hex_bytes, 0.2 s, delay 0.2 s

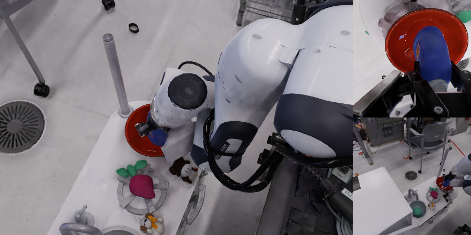R -49 1063 557, -20 93 30, -83 0 -55, 42. Camera 1212, 0 88 47, 100 0 0

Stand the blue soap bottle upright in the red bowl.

8277F986180B80C80AF8E
